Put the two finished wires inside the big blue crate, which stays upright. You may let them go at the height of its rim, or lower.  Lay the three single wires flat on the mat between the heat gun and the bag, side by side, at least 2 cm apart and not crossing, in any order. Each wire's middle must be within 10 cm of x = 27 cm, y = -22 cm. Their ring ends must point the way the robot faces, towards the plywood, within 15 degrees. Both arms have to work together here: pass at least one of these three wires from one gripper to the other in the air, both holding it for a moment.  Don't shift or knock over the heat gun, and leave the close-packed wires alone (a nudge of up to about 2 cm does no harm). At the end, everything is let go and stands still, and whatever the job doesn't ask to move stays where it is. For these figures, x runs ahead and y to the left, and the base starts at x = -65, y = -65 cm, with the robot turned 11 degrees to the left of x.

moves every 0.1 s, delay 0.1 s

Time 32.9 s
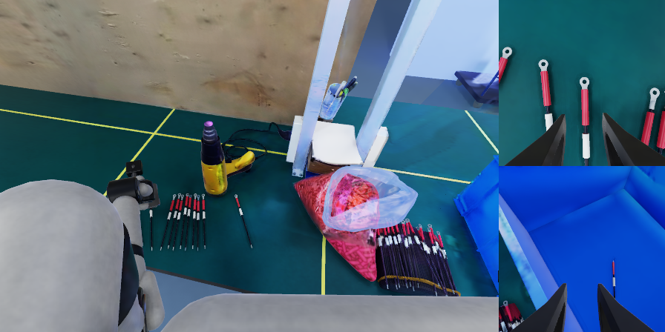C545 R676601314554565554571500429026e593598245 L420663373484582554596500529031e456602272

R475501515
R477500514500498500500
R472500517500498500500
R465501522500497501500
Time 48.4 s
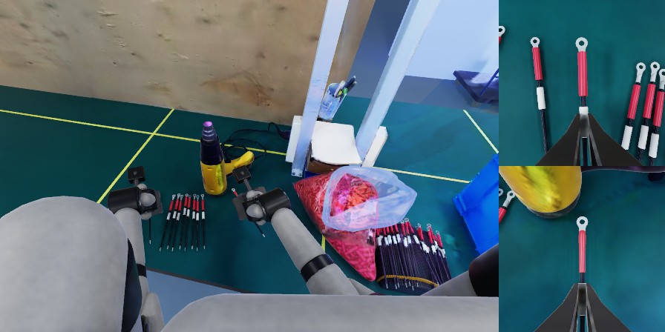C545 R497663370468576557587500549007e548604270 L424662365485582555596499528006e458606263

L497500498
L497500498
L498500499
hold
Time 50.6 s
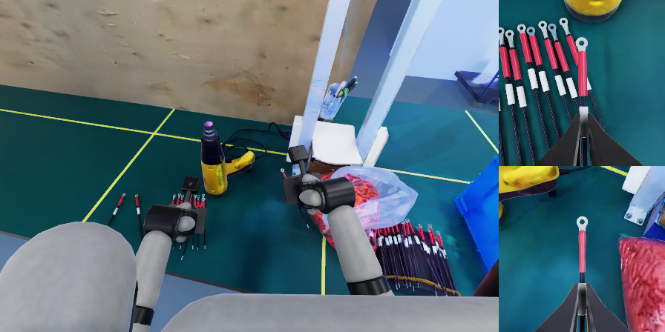C545 R534638368483571569597500524007e559610256 L465660354511582556598500481006e453608246

R530485497501507500494 L530498500500507501494
R538478499502508500494 L539497500501508500494
R524485499502505500494 L521495503501505501494
R524488498501505500494 L521494507
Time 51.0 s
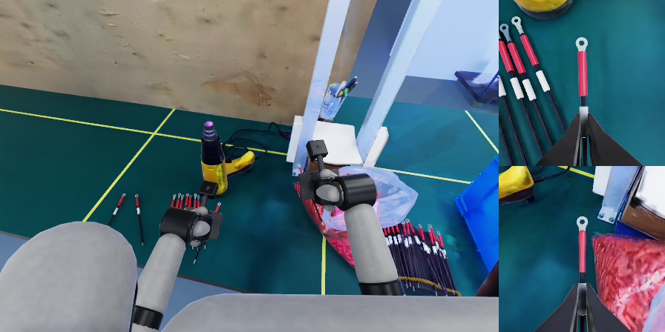C545 R544631367488569571599500517007e560610255 L476661351516583554596499473006e455608247

R529487496501506501494 L529495510
R538481497502508500494 L540497509501502499494
R524487497502505500494 L525498506
R523490495501505500494 L521497509
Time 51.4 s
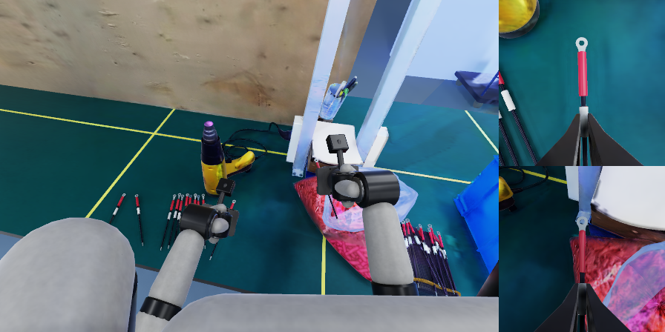C545 R555626366493568573600500509007e562610254 L488660354518582554596498471006e460609251

R529488493501506501494 L527498513
R539483494502508500494 L539499514500502500494
R524489496501505500494 L525497511
R523492494500506500494 L521498512e520501509
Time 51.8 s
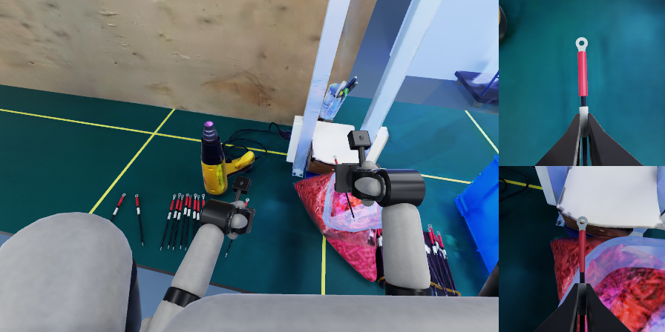C545 R566621364499567574600501501007e562610253 L499661357518583553595498470006e466609255

R530490491500508500494 L525503512e525501509
R539485490501510499494e506500498 L537507511501502499494
R523490494501506500494e507499498 L527502508
R526492493501507499494 L509504507
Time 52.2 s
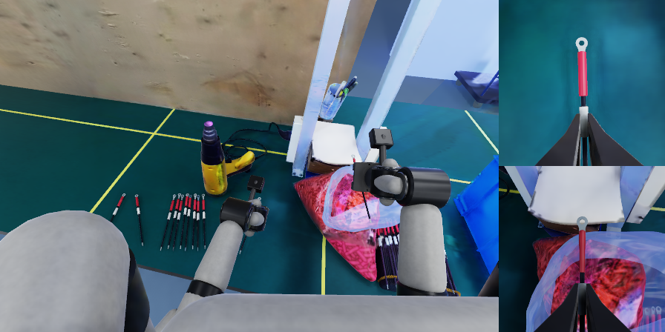C545 R576618361504567574600501493007e564610252 L508664359518583553595499469006e473609258

R533490490501509499494 L502509506
R541488487501511499494 L502515504e510500501
R526493491500507499494 L501509503e510500500
R527493491500507498494 L503504503
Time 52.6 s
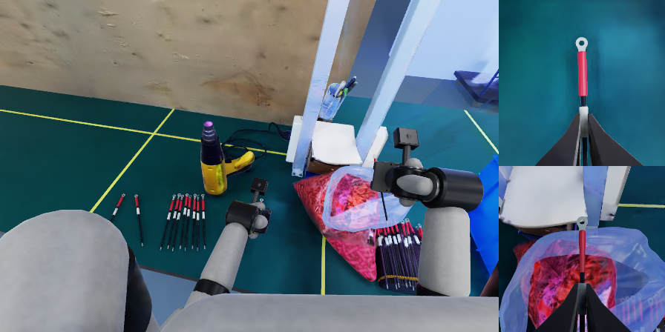C545 R587615357512566574598502483007e567610251 L507667361516582555595501470006e474609259

R532491489500508498494 L504506500
R542489486500510497494 L502508500
R526492492501507498494 L501505500
R525491492501507499494 L501502501500500500520
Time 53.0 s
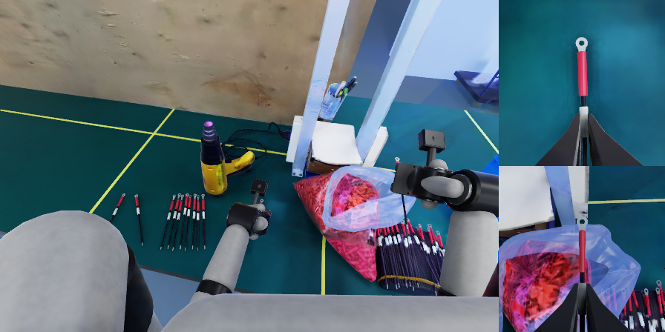C545 R598613353519567572596501474007e570609250 L508670361517582555595501469006e476609259

R531489490501508499494 L502500501500500500520
R541487487501511498494 L502500501500501500517
R524491493501506499494
R523492493501506500494 Le505500499
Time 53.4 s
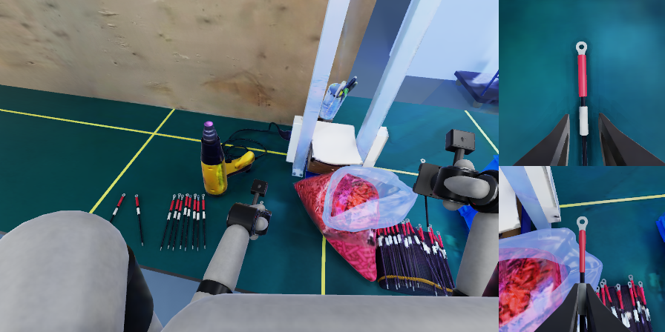C545 R610609349528566570593499464007e571609251 L508670361517582555595500469025e476609259

R529491490501507501494 Le506500499
R539489487501510500494
R524494493500506500494
R523495492501506500494 L498489499
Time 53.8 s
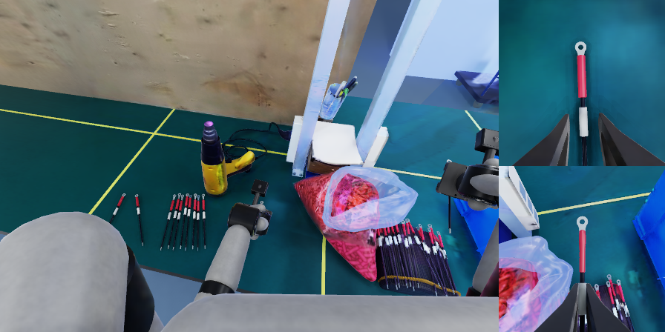C545 R620606345534565568590500456007e572608253 L508670361517582555595501469025e477609258

R530493488501508500494e500498507 L497480499
R539492485500511500494e502497509 L496473501
R525494492500507500494 L500483500
R525494490501507500494 L487489497500500499500
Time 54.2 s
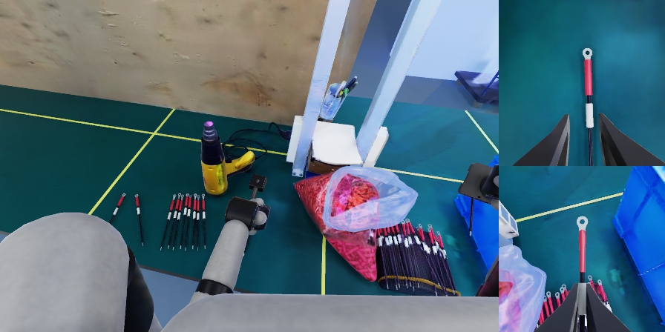C545 R631604341540565565585501448007e573607254 L507663361517582555595501470025e475610257

R531495485501508500494 L474491493
R539494482500510499494 L463490492500498500500
R523495491500506500494 L475497492
R524494490501504500494 L477501492
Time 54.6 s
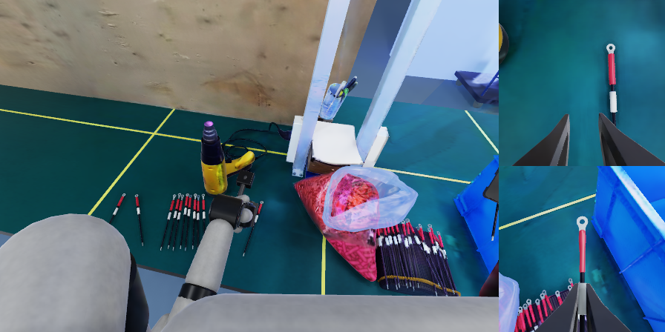C545 R641603336546565561580501440007e576606255 L495659360515582555596501471025e469610254

R530495484501504500494 L472500492
R538496478500505499494 L459499492500498501500
R523497488 L474500493
R524498487500503499494 L478501494
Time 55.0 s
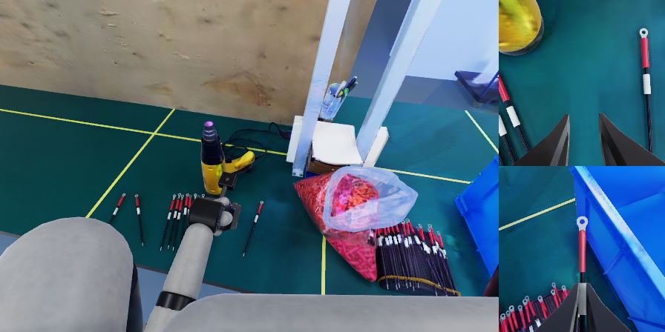C545 R652602330548565559577501436007e581604254 L484659357514582556596501473025e463610251

R529499483500503500494 L471500496
R537499476499505499494 L459499498500499501500
R524499485500503499494 L474499498
R523499486500503499494 L479499500500495499500
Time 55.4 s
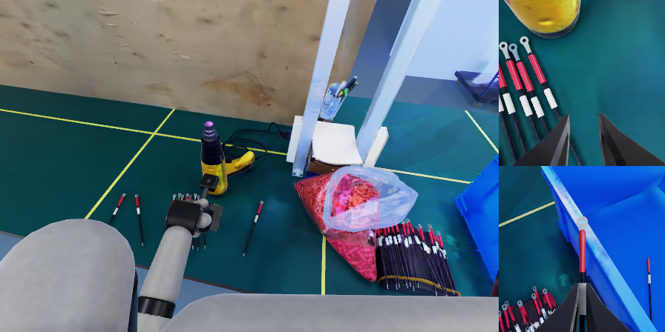C545 R661602324550566556575501433007e586602251 L471659357514582555597501474025e459609249

R528500482 L472499502500491499500
R536499475500504499494e518491484 L462499503501488500500
R524500483500503499494 L478499501500493499500
R525499482499504499494 L478502501499492499500
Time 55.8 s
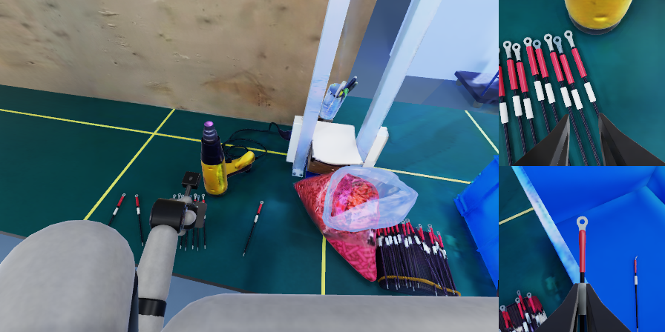C545 R671602318550566556573502432007e591599247 L460658358507581558599501485025e459610249

R530499479500504499494 L471503504499490499500
R537498475500505499494 L461502506500488500500
R524499483500503499494 L477499506500492500500
R523502485500503499494 L478497509501492500505
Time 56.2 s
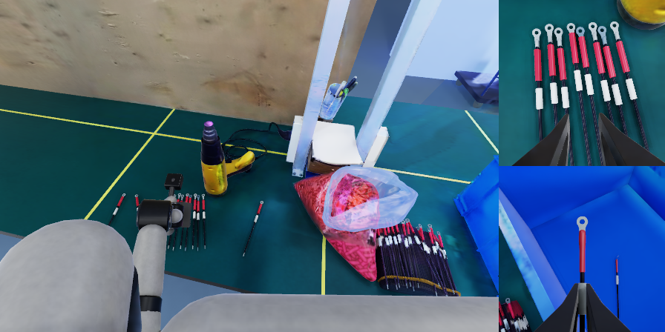C545 R681603311552567553570502429007e595597244 L448660358500582557600501499025e461610251

R528505482500503499494 L471498510501491499505
R534509477499505499494 L461498510500488500500
R525505482499504498494 L476497509501492500500
R520511488498502500494e510492492 L479496510501493500500
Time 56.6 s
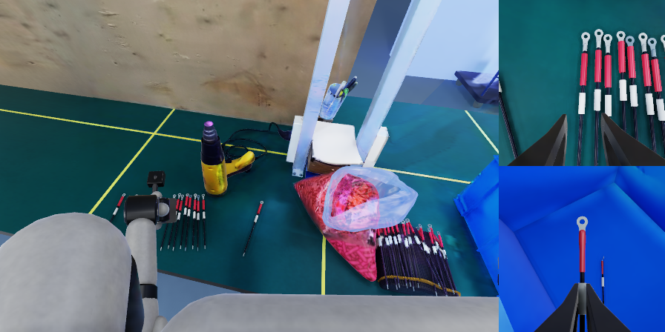C545 R690606305554567551567501426006e598594242 L436660361493582556599501511029e462609256

R521520489497501503494e513490493 L471499509501491500500
R525528485495502504494 L461498510501488500500
R516520491496501502494 L477496510501492500500
R512516495497500501494 L479497511501493499500
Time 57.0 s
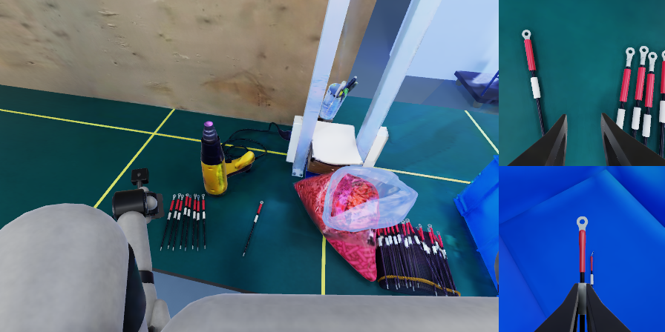C545 R697615301551572547566502425006e602591241 L425660363486582555597501524029e462607262

R511516498498500501494 L474499510501491500500
R511520496497500502494 L469499508501490500500
R509515497 L477497509501493500500
R507504500 L488498507500496500500
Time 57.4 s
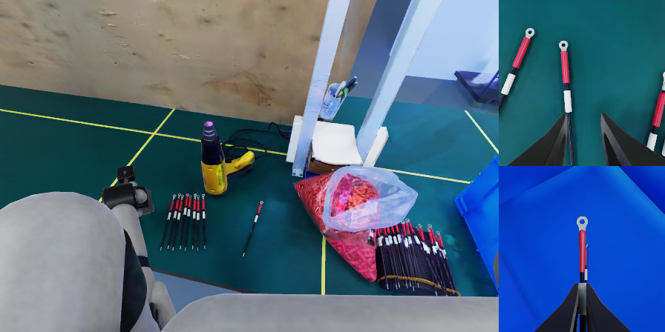C545 R700623300548575545567502426006e604589241 L415661366480582553594500534029e462605268

R505500500 L493503505500498500505
R503498500 L496508504501498500505
R503498500 L495511501
R503498500 L496509501
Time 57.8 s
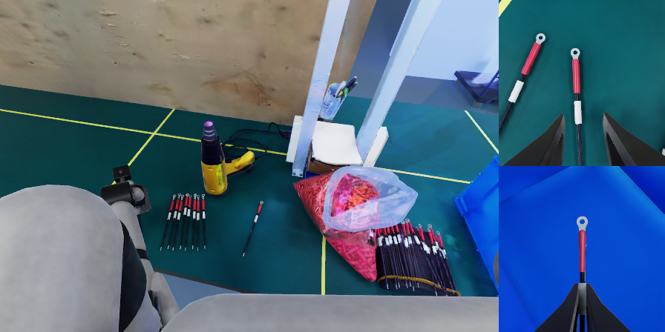C545 R700623300548575545567501426006e604589241 L413664367479582553593500537033e462604271

R503498500 L496505503
R502498500 L495503504500499500500
L496504503
L496504503
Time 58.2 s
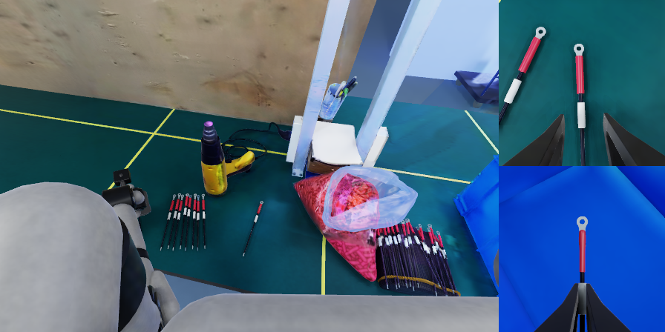C545 R701623300549575545567501426006e604589241 L412667367479583552593500538033e461603273

L496503502500499501500
R500499499500501500520 L497500501
R500500500500501500520 L498498501
R500500499500500500517 L499497502
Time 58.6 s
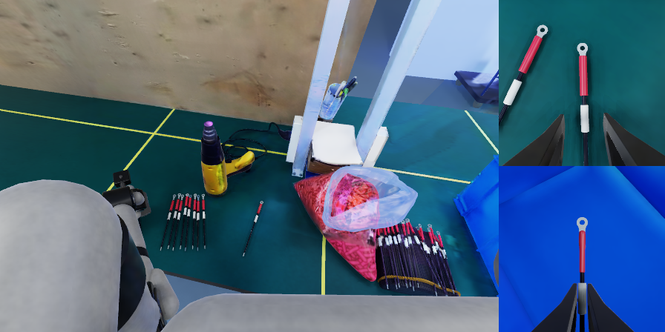C545 R701622300549574545567501426023e604589241 L411668367479583552592500538033e461602273

L499498501
R500501498 L499498502
R499502499 L499498501
L499498501
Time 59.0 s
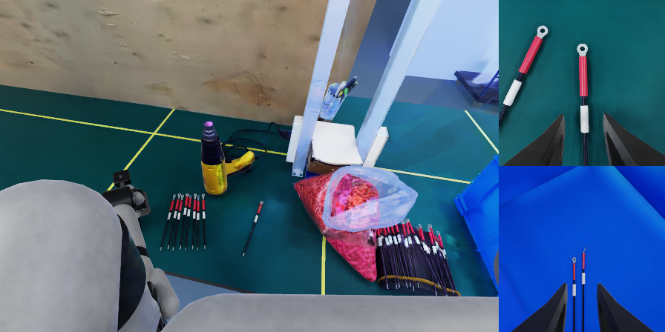C545 R701622300549574545567501426025e604589242 L411668368478582552592500538033e461602274

hold
hold
hold
hold
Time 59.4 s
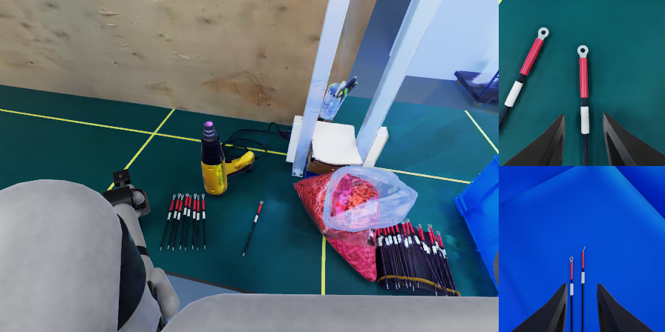C545 R701623300549574545567501426025e604589241 L411668368478582552592500538033e461602274

L500503501
L500505502
L500506501
L501506500
L500505500
